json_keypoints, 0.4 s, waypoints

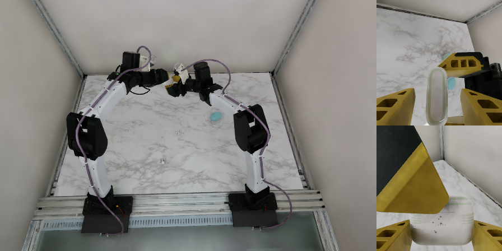R 496 43 207, 40 86 -31, 90 -43 -6, 58. L 503 65 231, 47 -71 -53, -29 -68 67, 45. Camera -147 -17 938, 50 -2 -87, -3 -100 1
{"right": {"points": [448.9, -60.3, 244.3, 461.2, 60.4, 209.3, 531.7, 26.5, 204.8]}, "left": {"points": [446.8, 150.4, 294.0, 493.4, 42.9, 252.5, 512.0, 87.3, 209.1]}}

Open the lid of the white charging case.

{"right": {"points": [448.8, -60.3, 244.1, 479.4, 51.4, 207.6, 513.0, 35.3, 205.5]}, "left": {"points": [447.3, 148.4, 291.1, 495.2, 42.9, 247.8, 512.1, 83.9, 207.8]}}
